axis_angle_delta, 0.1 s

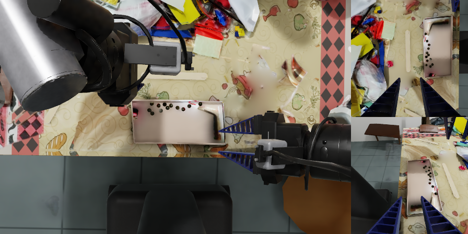R 243 -111 75, 0 85 -53, 100 -1 0, 38. L 368 42 112, -1 -37 -93, -100 1 0, 40. Camera 302 -2 715, -2 -3 -100, 1 -100 3

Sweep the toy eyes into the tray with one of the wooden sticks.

right position: 0.1 -1.0 0.6; rotation: 0.86 -0.44 0.26 0.2; gripper: 4.0
left position: 0.0 0.0 0.0; gripper: 4.0
